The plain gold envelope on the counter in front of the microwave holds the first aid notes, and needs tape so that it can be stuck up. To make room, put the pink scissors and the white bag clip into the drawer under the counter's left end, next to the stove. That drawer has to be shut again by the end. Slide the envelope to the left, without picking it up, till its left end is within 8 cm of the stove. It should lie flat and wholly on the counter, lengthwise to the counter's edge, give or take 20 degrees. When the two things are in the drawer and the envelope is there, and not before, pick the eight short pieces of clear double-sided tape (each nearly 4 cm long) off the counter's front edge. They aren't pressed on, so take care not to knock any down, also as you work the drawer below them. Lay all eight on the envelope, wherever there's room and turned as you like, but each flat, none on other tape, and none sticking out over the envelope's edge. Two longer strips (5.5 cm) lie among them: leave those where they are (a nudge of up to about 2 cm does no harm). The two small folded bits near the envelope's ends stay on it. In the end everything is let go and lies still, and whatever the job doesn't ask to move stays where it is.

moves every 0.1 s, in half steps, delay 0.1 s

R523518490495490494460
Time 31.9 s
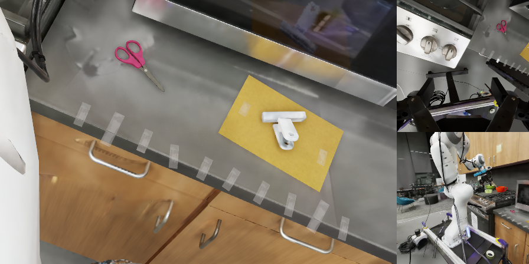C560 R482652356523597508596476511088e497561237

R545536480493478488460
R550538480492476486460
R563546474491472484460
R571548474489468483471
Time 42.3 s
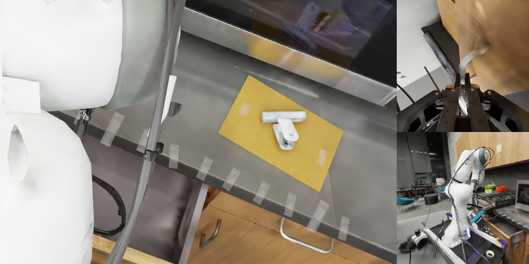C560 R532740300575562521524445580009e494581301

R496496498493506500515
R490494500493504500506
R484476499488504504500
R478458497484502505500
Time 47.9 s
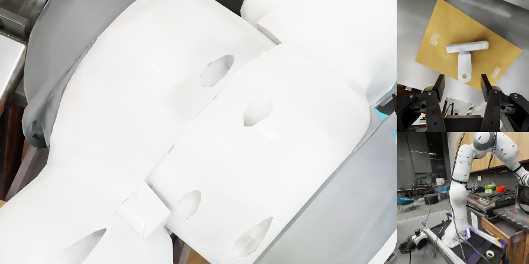C560 R600701354501600503600499506059e525573284

R510492523508494501500
R510490523509494498500
R510490523507494500500
R509492518507496500500
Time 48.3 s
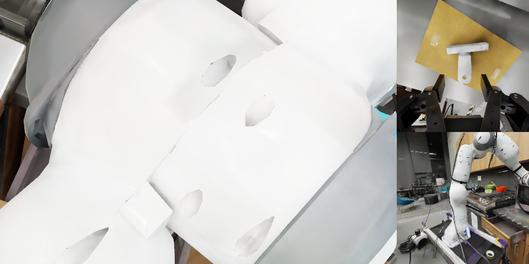C560 R600701355501600504600499507059e525574284

R507496512
R505500506
hold
hold
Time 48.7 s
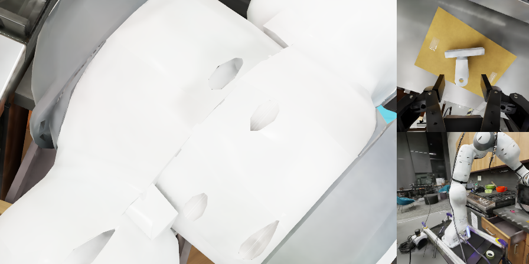C560 R601700357501600506600499508059e526574284

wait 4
R499522498
R498538497
R498552497
R498552494
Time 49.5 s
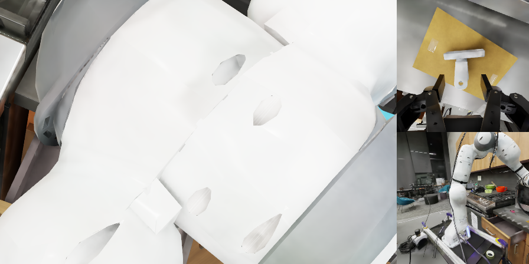C560 R601702357501600507600498508059e526575285

R498546494
R498536494
R496526495
R496522495
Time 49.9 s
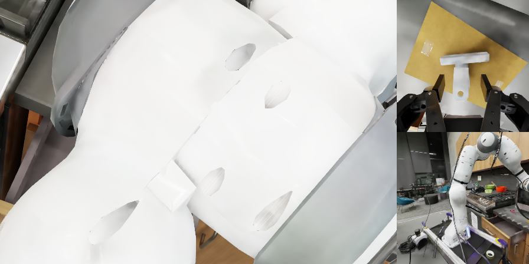C560 R602709357501600506600498508059e528577288

R496520495
R496520495
R496518495
R496514495
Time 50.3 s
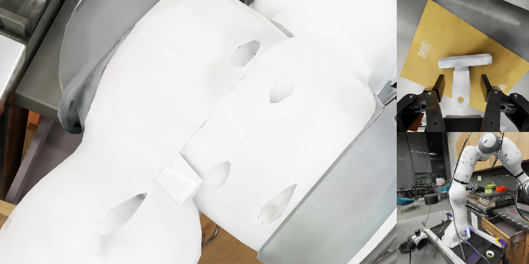C560 R602713357501600506600498508059e529579289

R496508495
R496504495500500500460
R496502495500500500460
R496502495500500500460
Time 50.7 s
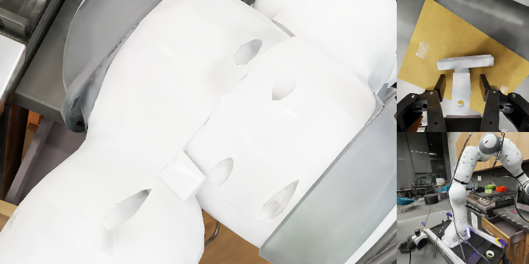C560 R602714357501600506600498508046e530579290

R496502495500500500460
R496502495500500500464
R496500495500500500474
R496500495500500500477
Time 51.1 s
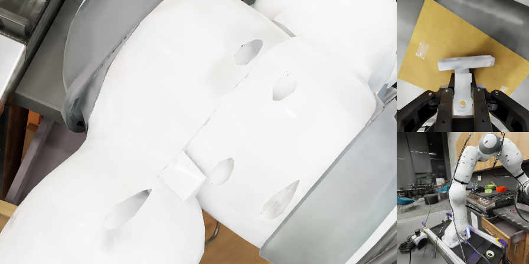C560 R602714357501600506600498508023e530579290

R496500495500500500477
R496500495500500500477
R496500495
R496500495
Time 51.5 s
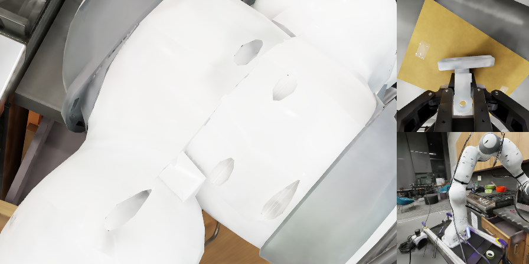C560 R602714357502600507600498508023e530579290

R496500495
R496500495
R494472492
R493444488
R470430480
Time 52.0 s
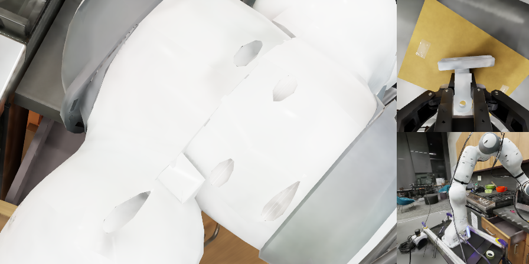C560 R601713357502600507600498508023e529578289

R447422473498502501490
R440432470
R423448468496504501490
R413464468493506500490
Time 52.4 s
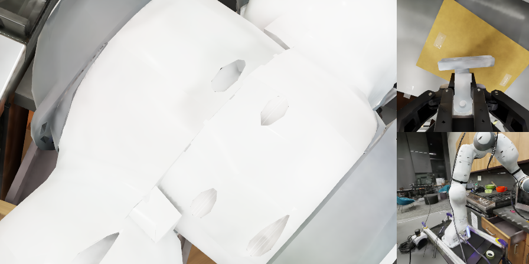C560 R596706354501600508600498508023e525573283

R403476465493508500490
R426480476494508499490
R429480476496508498490
R429478476498508497490
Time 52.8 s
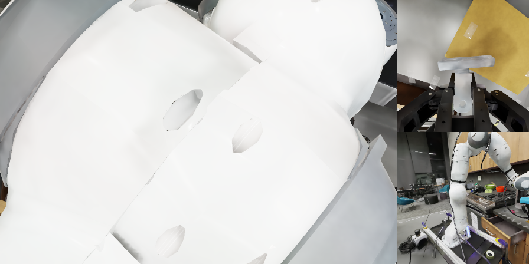C560 R582704348499600505600501507023e519568276

R419478473499508496490
R437478483499508496490
R434478482501508494490
R431478482501508494490
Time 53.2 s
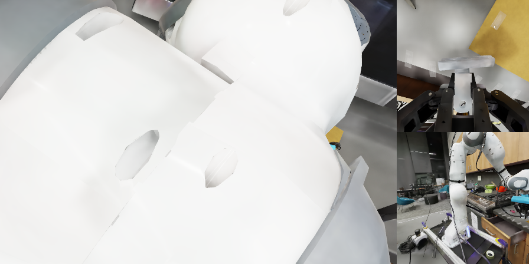C560 R572704345498600503600502506023e515566271

R420478478499510496490
R438478484499508496490
R436476486502508496490
R432476484502508496490
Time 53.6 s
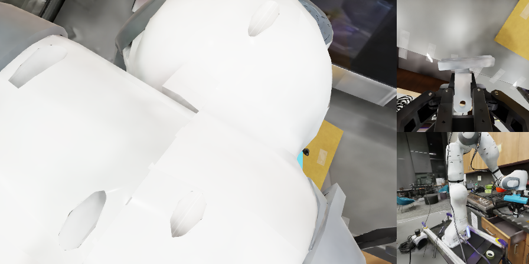C560 R559704340498600502600502504023e510563265

R421478479501510494490
R439478486501508494490
R436478486501508494490
R433476485502508496490
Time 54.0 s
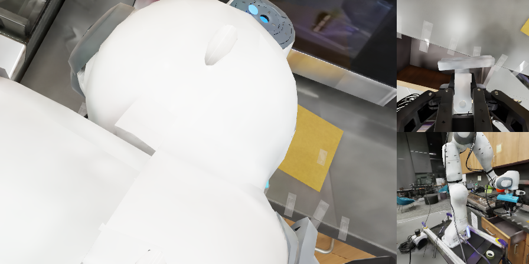C560 R549704337498600501600502502023e506562259

R422478484502508496490
R440478490502508496490
R436478488502508496490
R432478486502508496490
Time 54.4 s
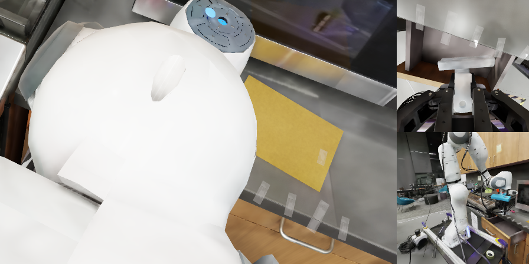C560 R539704333498600500600502501023e502561253

R419478483502510496490
R436478491502508496490
R442500494502508496490
R448524497503508498490
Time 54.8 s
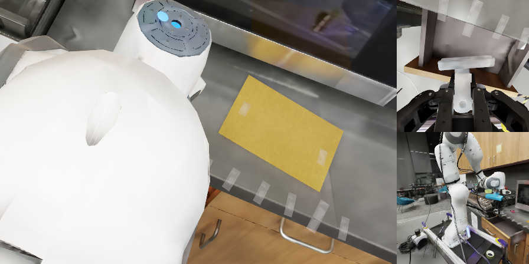C560 R528704329498600499600502499023e499561248

R450540500502508499490
R463562511502508499490
R479576521502508499490
R491590532500508500490
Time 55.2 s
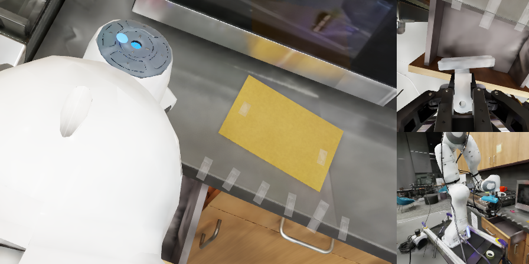C560 R522711326500600500600500499023e500561252

R499598538500508500490
R502604546498506501490
R504590552
R506592554
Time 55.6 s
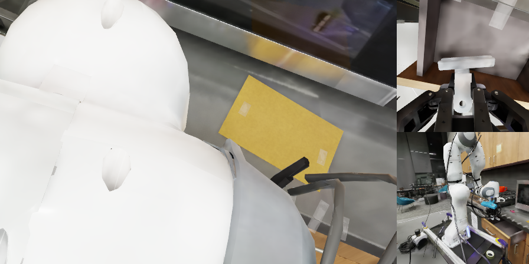C560 R521724326500600500600500496023e504564268

R506590554
R508582550
R508576544
R510568540
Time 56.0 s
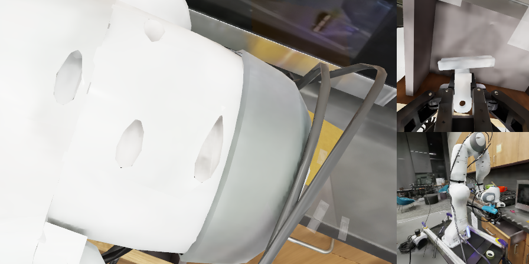C560 R521734328500600499600500496023e507569282

R509558538
R508550537
R507542535
R508536534
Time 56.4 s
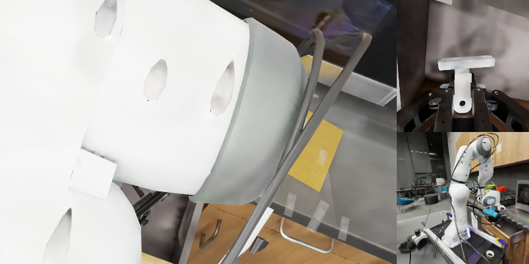C560 R521742329499600499600501496023e510575292

R507532532
R507528532
R507526532
R507524530
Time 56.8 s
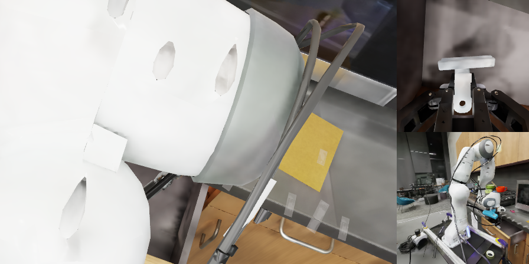C560 R521745329499600499600501496023e511577295

R507520530
R507518530
R507514530
R507512530
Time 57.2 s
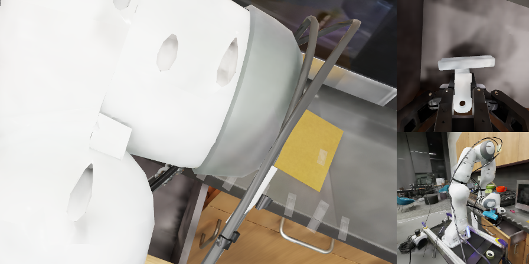C560 R521746330499600499600501496023e512579297

R507510530
R507508530
R507508525
R505508516
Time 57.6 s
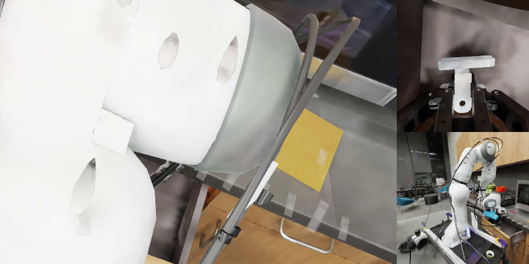C560 R522747332499600500600501496023e513580298

R502506506
hold
hold
R500496497
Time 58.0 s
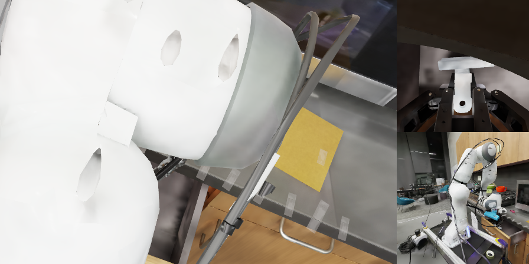C560 R522748334499600500600501496023e513581299

R500496497
R500496497
R500496497
R500496497
R500496497
R500496497
R500496497
R499496498
R499496498
R499496498
R499496498
R498496497
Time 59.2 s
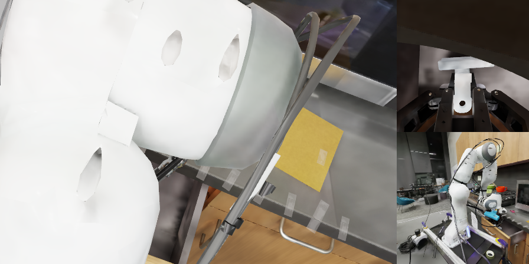C560 R523748334499600500600501496023e513581299

R498496497
R498498497
hold
hold
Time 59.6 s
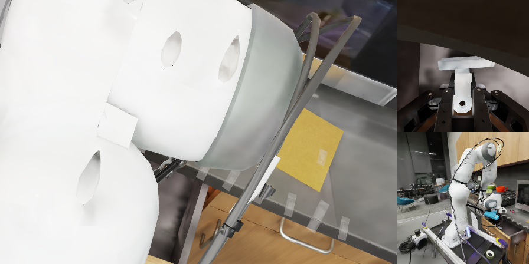C560 R523748333499600500600501496023e513581299

hold
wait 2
R498500501500500500523
R500500500500500500523
R500500500500500500523
